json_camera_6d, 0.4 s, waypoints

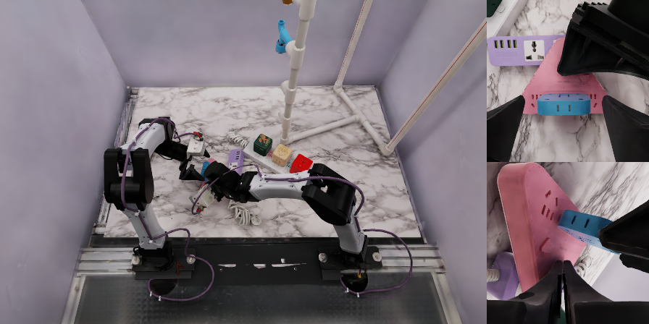R -90 49 1006, -50 -5 86, -51 -79 -34, 0. L -134 15 975, 87 34 37, -14 87 -47, 86. Camera 968, 0 -49 -87
{"right": {"position": [-0.090, 0.049, 1.006], "rotation": [-0.699, 0.609, -0.374, -0.508, -0.791, -0.339], "gripper": 0.000}, "left": {"position": [-0.134, 0.015, 0.975], "rotation": [0.480, -0.356, -0.802, -0.138, 0.872, -0.470], "gripper": 0.086}}

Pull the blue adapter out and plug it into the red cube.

{"right": {"position": [-0.074, 0.068, 1.023], "rotation": [-0.700, 0.612, -0.367, -0.537, -0.791, -0.294], "gripper": 0.000}, "left": {"position": [-0.134, 0.036, 1.010], "rotation": [0.518, -0.328, -0.790, -0.129, 0.883, -0.451], "gripper": 0.087}}
